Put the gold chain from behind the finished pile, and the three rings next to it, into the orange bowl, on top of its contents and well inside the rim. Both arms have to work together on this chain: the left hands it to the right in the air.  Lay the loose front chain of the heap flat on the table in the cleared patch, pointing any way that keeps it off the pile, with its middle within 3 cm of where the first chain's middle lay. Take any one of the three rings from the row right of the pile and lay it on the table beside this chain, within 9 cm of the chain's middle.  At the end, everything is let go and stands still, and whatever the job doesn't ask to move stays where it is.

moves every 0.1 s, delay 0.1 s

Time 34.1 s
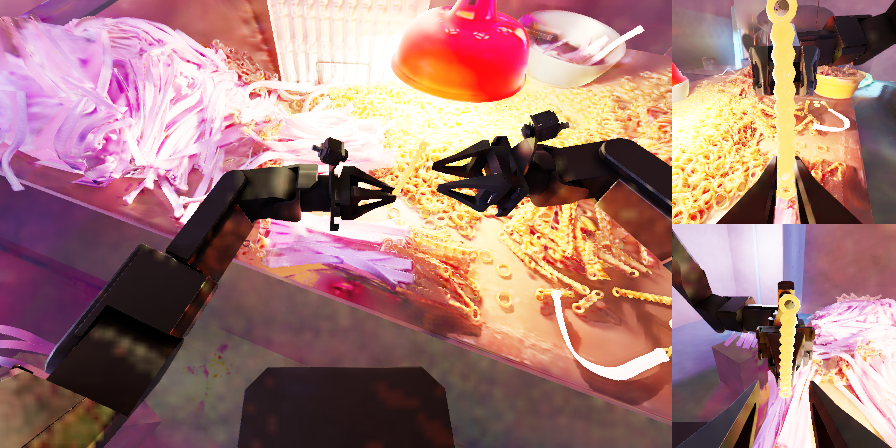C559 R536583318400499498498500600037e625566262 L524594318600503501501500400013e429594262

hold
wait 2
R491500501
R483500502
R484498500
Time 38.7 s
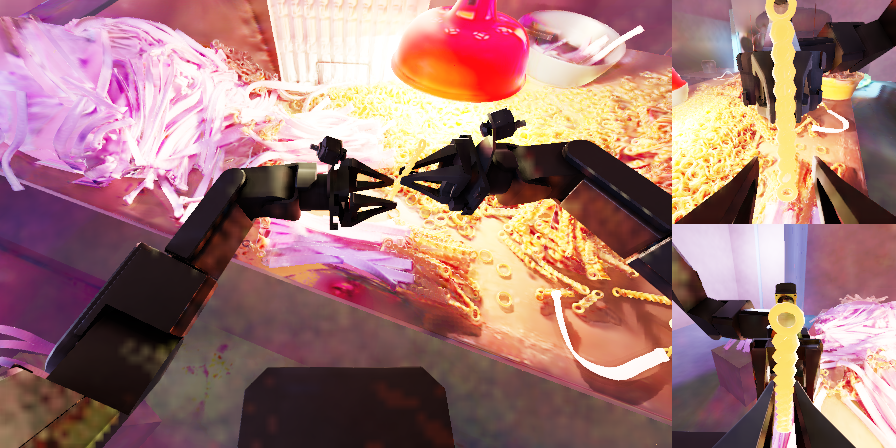C559 R525582317400499496496501600013e621568265 L522593318600502500500501400041e426593261

R567505503499504494490 L427499500500498505500
R576510501498505486490 L421498497500498510500
R575510498497506481490 L423496493500499513500
R573511494496505478490 L425495491501500515500
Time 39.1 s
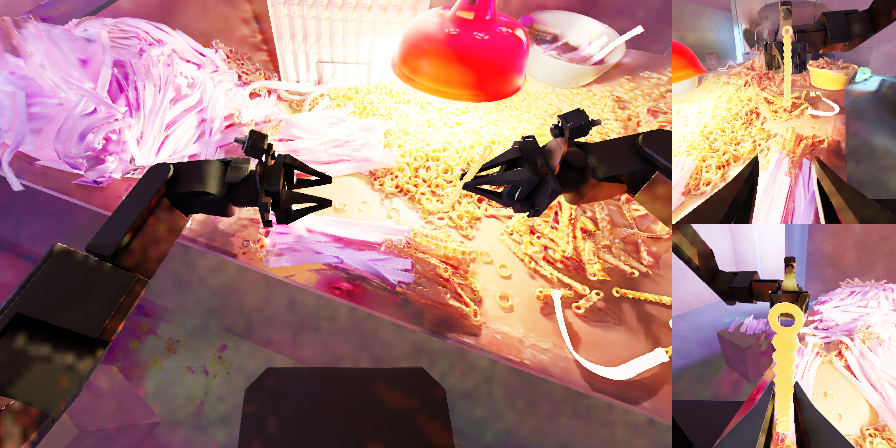C559 R549584316401513497498502600013e632558259 L496591317600510501501499400041e408584257

R572510492496505478490 L427492491501500514500e443449486
R571509493497505479490 L438492493501500513500e453451489
R572511492496505479490 L446491494501500511500
R572510492496505479490e514463485 L463493495501500507500
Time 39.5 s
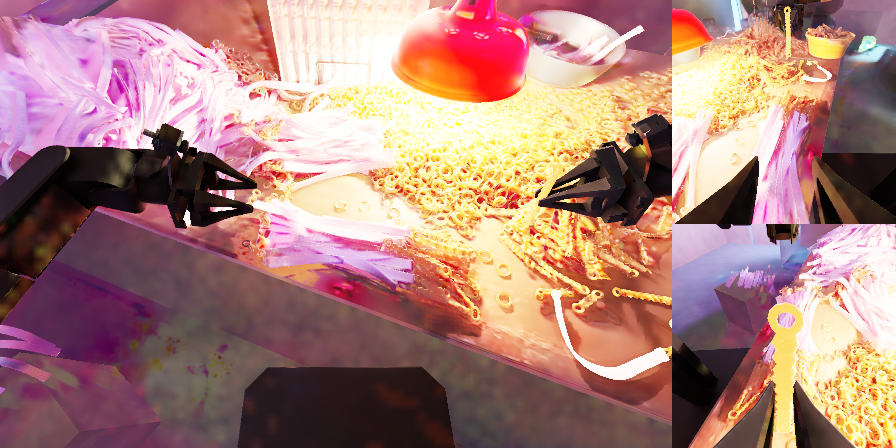C559 R577589311409542500503506600013e642542250 L468590313596528502502500400041e388568251

R573508492497505478490e511464486 L473494497501500505500
R573506486497505478490 L484495499e489482498
R570508484497505479490 L491495503e492484501
R567506480497505479490 L496498501
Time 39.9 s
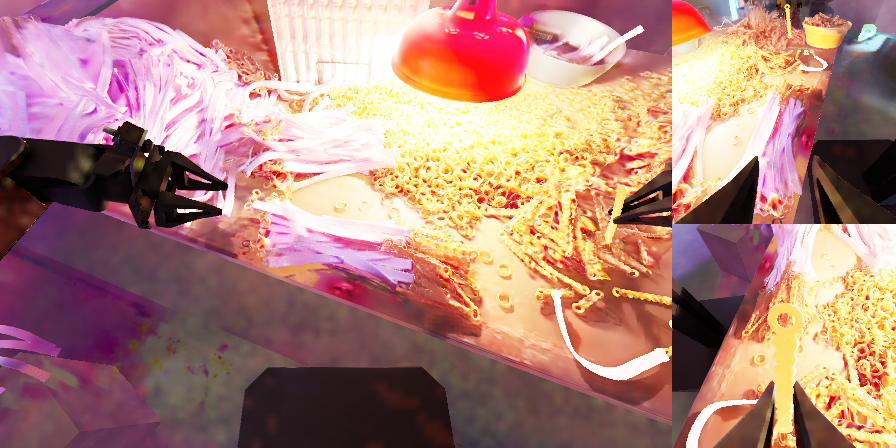C559 R602593307425566501508508599013e646531245 L461588311595532501501500400041e383561249

R566503478497505479490e506470481 L499498500
R567505470496505480490e505468480 L498498500
R564505466496504481490 L498498501
R560503464497503484490 L498498501e495489502
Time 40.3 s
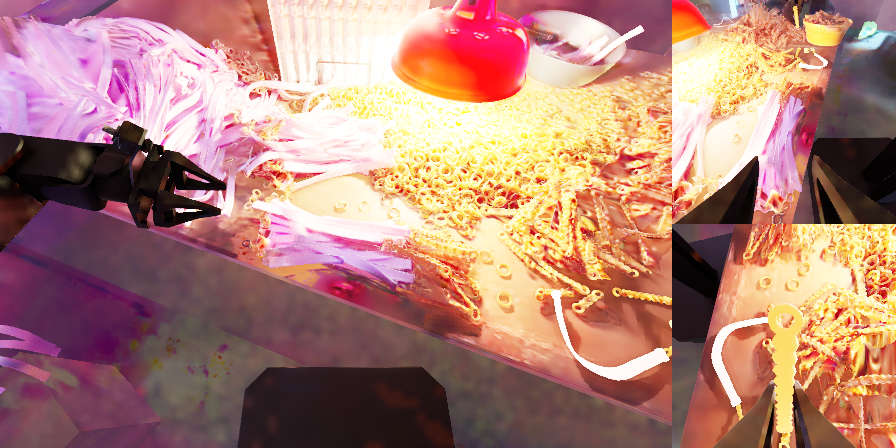C559 R629596298448586501516508598013e648520237 L460588311594533501501500400041e382560249

R558504459497502485490 L498498500e495488503
R555506453495502486490 L498499499
R554505450495502485490
R552504448496503485490 L502499500
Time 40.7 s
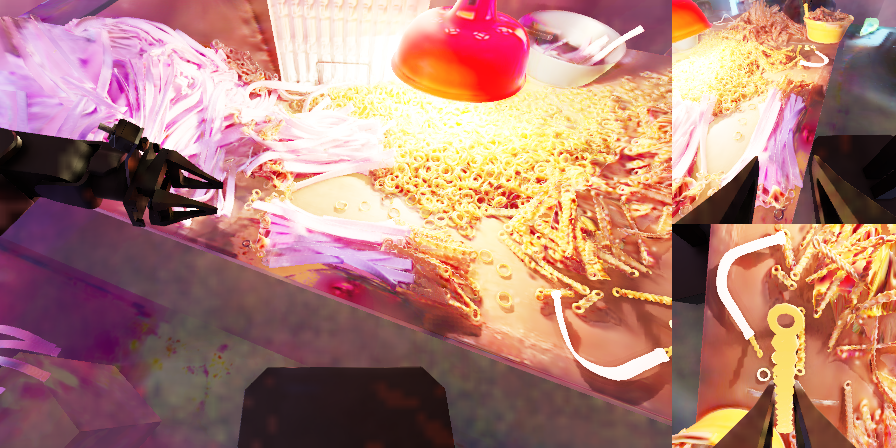C559 R656597284471596502521504598013e649508229 L459588312594534501501501400041e381557250

R553502443494503485490
R551501441494503486490
R550502443495503486490 Le497490503
R553501439495504485490 Le496489504
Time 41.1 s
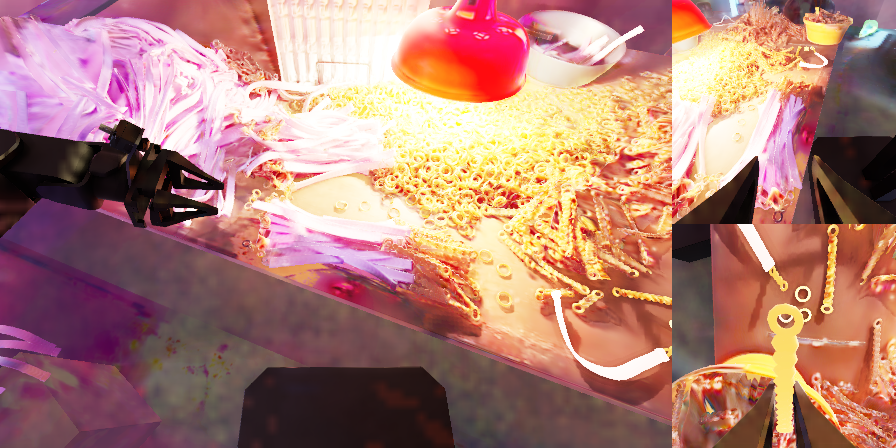C559 R675598265491600500523502597013e647497224 L460588312594533501501501400041e381556250

R554499440495504485490 L497500499
R551499443495504486490 L498500500
R548500448495504487490
R540505457496504489490
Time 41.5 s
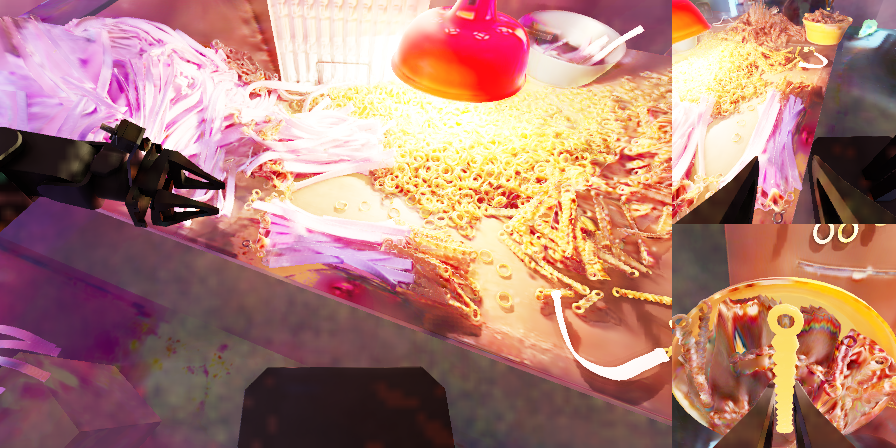C559 R694599246509600497526500597013e646493224 L460588311594534501501501400041e380555251

R535509465496503491490
R527517475497502495490e505521517 Le497491503
R522526483 Le497490503
R513526487497500500490
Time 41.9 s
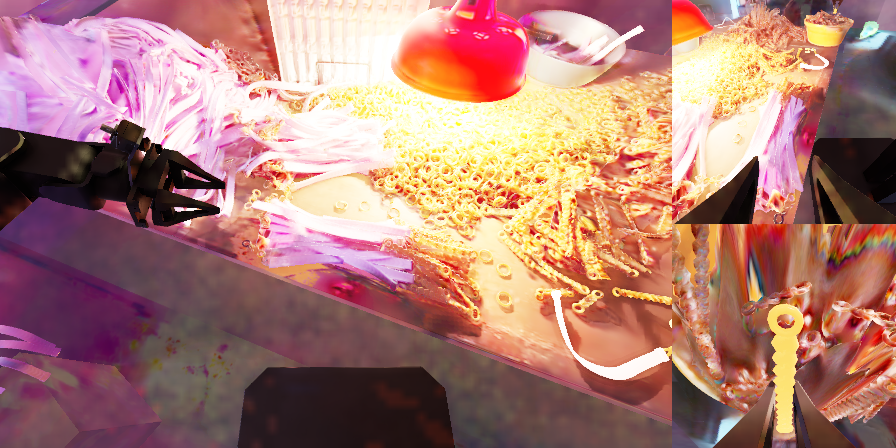C559 R707602235519598495529499596013e647497227 L460588312594533501501501400041e380554251

R510519493
R506508495
R505502494
R502503496
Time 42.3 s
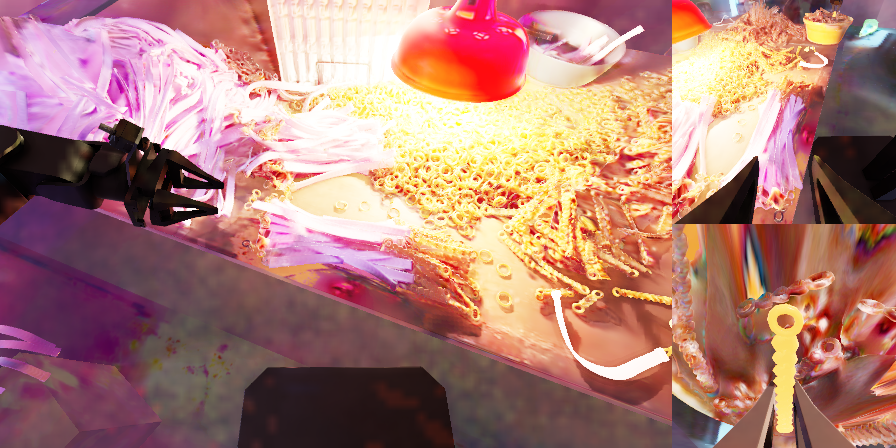C559 R709608233519598495529500596013e648504230 L459588311594534501501501400041e379552251

R501503497
R501503497
R501503497
R501502498
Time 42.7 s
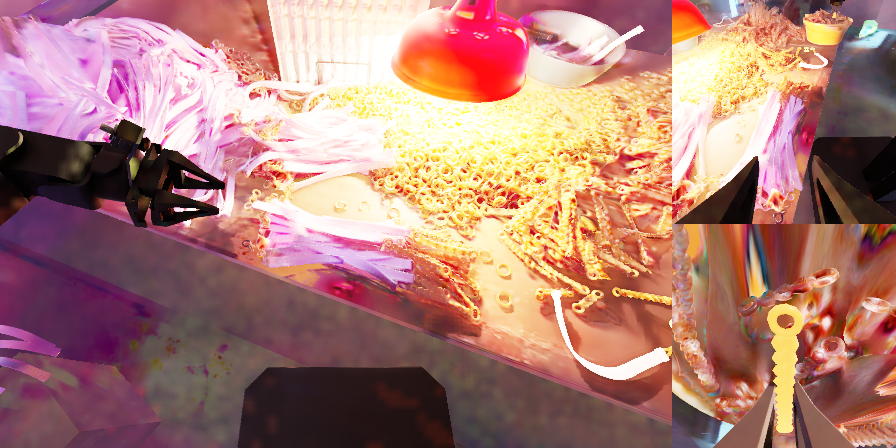C559 R709608233519598494529500596013e648504231 L460588311594533501501501400041e379552251

R500502499
R500502499
hold
hold
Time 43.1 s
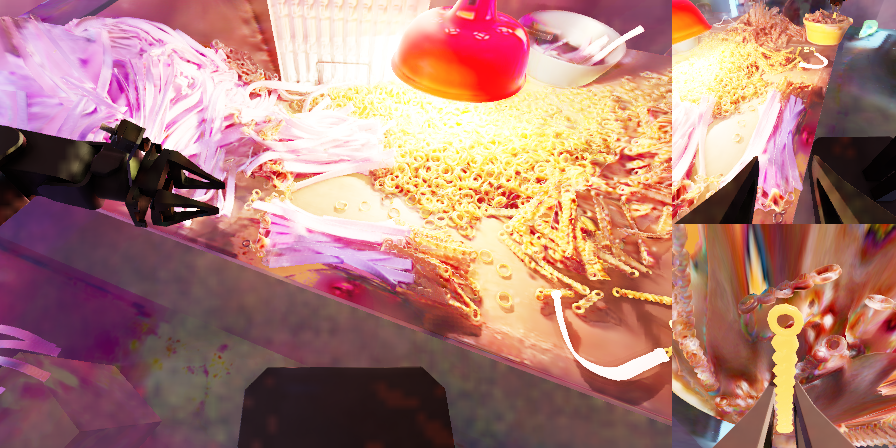C559 R710608233519598494529500596013e648504231 L460588311594533501501501400041e379552251

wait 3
R499501500500500500527
R499500500500500500527
R498501501500500500523
R498501505501500500506
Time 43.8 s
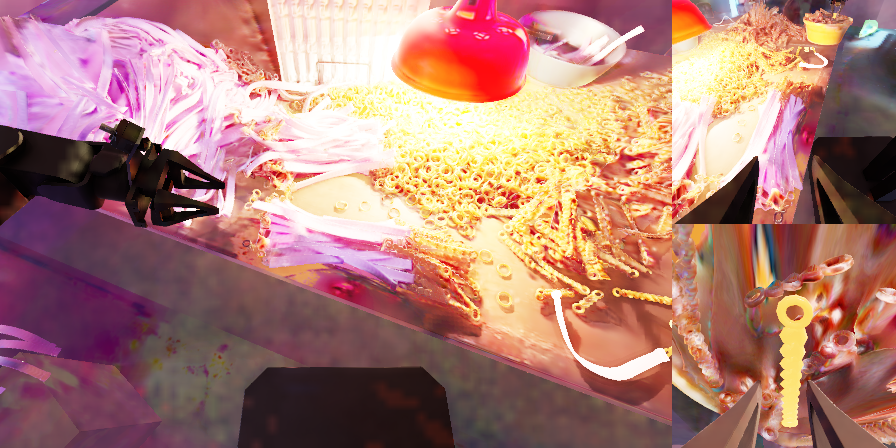C559 R710608231520598492530502595036e648505231 L460588311594533501501501400041e379552251

R497501506
R498500504
R498500504
R493486506
R489473508
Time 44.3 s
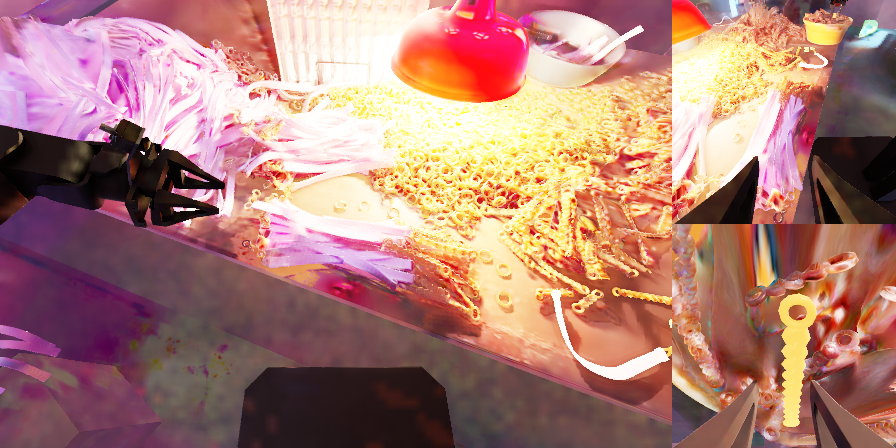C559 R710608231521598492530502595039e648504230 L459588311594533501501501400041e379552251

R475466522502501502500
R472461530502503500500
R461474546505503501500
R453488553505505502500
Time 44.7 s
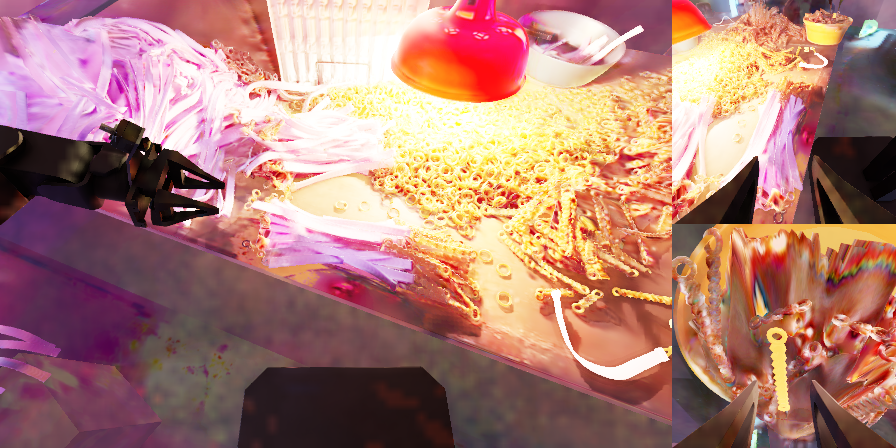C559 R700599239519598490535503594039e646494226 L459588311594533501501501400041e379552251

R448496556504504504500
R448498559505504504500
R450498557504505503500
R451497556504504503500
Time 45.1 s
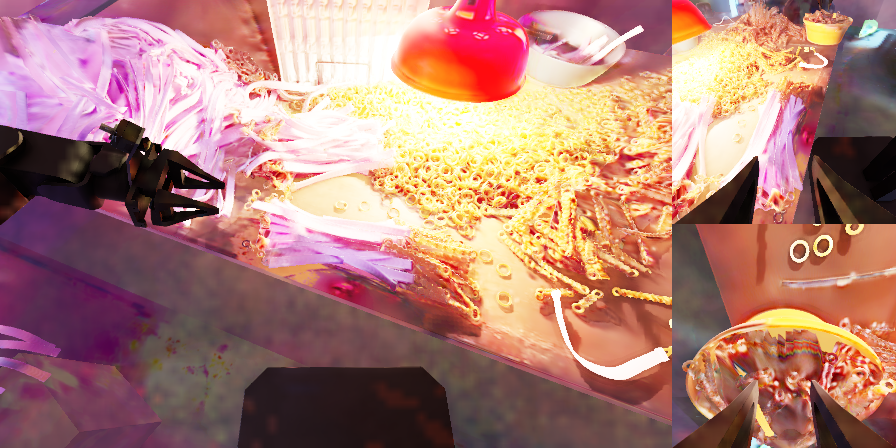C559 R682598256515599492543501590039e646493223 L459588311594533501501501400041e379552251

R451497554504504502500
R451498551504505502500
R448499549504504503500
R447500547503504502500
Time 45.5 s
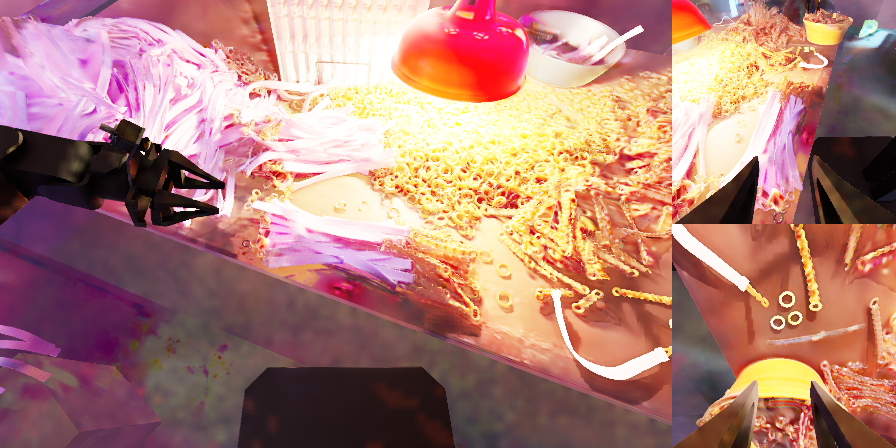C559 R659599279510599493552500585039e648503226 L459588311594533501501501400041e379552251

R444501544504504502500
R441502542504504503500
R440502538503504503516
R438502539504504502516
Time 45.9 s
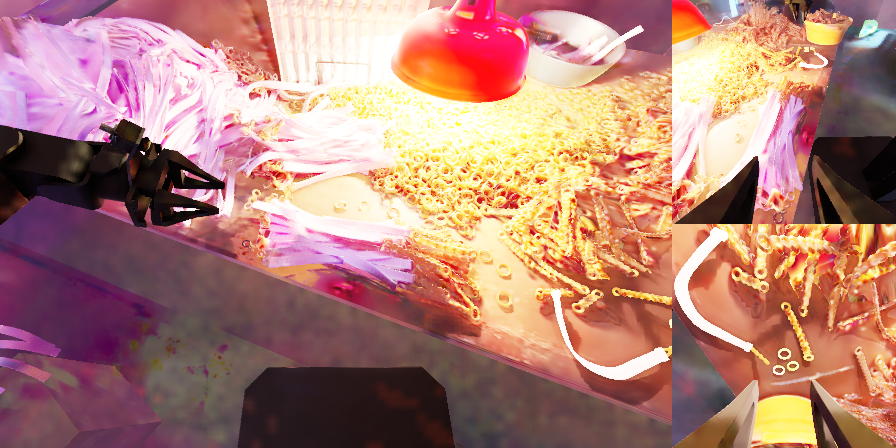C559 R639601293508600495559500581039e649514232 L459588311594533501501501400041e379552251

R436503535503503503510e494541526
R434503533503503503500e490542529
R434506531503505503500
R435509525502503503500
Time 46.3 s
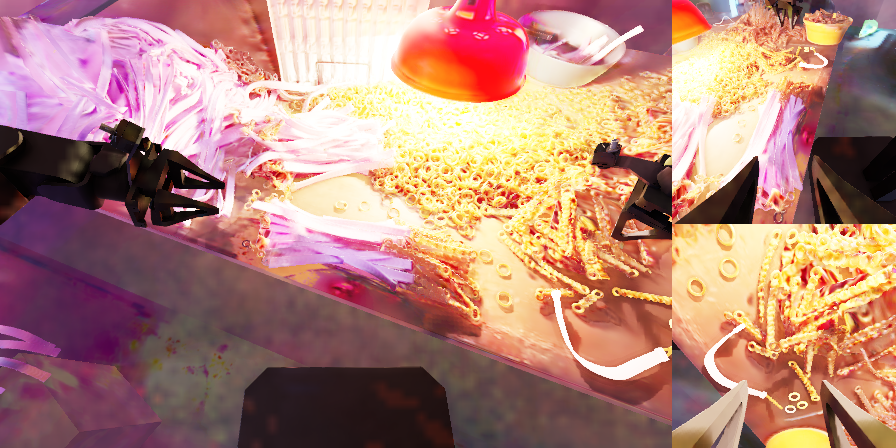C559 R611603310504600499567498574055e645532245 L459588311594533501501501400041e379552251

R435507526503503502500
R436508525502503501500
R433510523502503502500e472521547
R434510523502503502500e469514548
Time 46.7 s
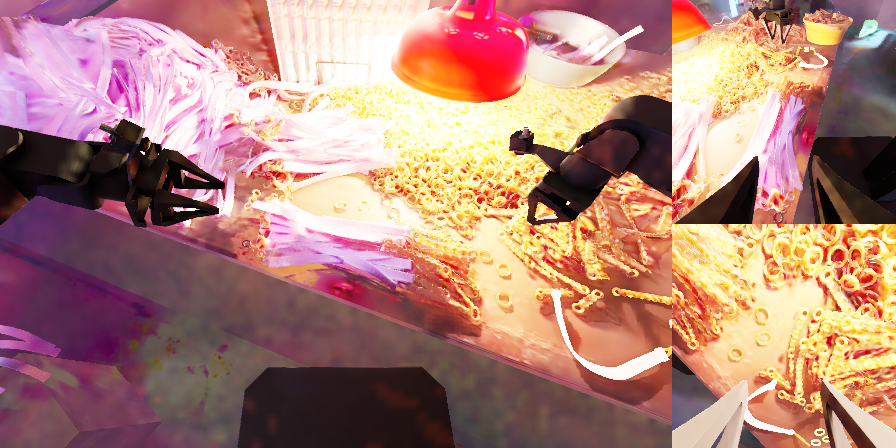C559 R583608319500600500573500569055e635548260 L459588311594533501501501400041e379552251

R439509521502502500500
R437511521502504500500
R436514520500505500500
R439513523501505501500e453508543
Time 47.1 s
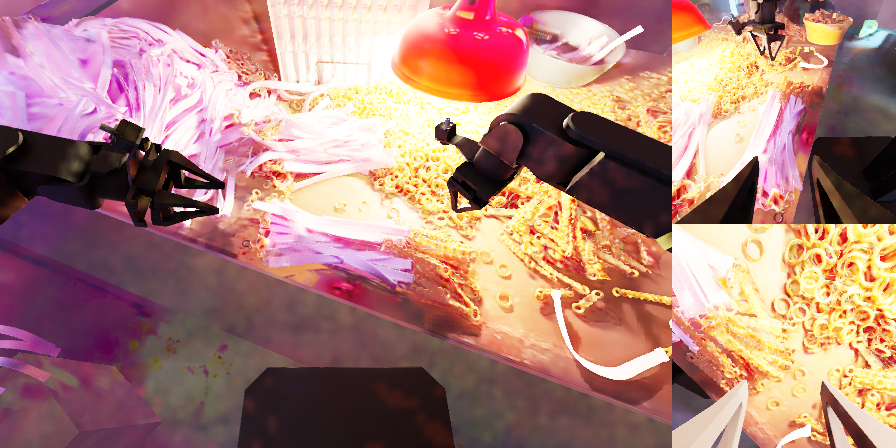C559 R555611327497600503576500565055e620556277 L459588311594533501501501400041e379552251

R442513525502506500500e451500543
R446513525501505498500
R442517524501505499500
R443519524501506499500
